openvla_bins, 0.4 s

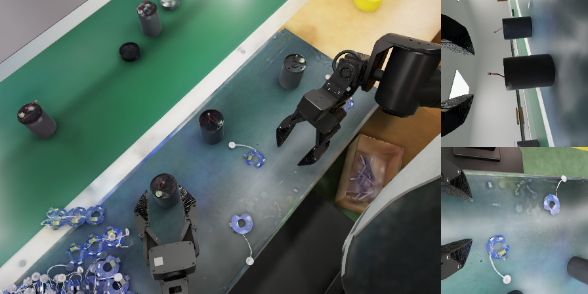R 166 17 815, -37 66 66, -68 -67 29, 59. L -114 88 678, -21 -84 51, -97 13 -19, 59. Camera 792, 0 -39 -92

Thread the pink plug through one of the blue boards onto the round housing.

89 121 132 128 122 115 165 128 128 128 128 128 128 165
